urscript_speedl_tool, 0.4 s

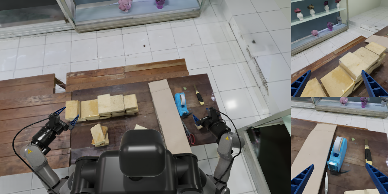R 361 1050 324, -33 58 75, 92 1 40, 101. L -453 947 294, 43 31 84, 87 9 -48, 92. Camera 1296, 0 92 38, 100 0 0

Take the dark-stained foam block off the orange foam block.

speedl(in_tool([0.000, 0.000, 0.000, 0.00, 0.00, 0.00]), a=5) # right
rq_move(0) # right
speedl(in_tool([-0.053, 0.063, 0.016, -0.69, -0.27, 0.92]), a=5) # left
rq_move(24) # left
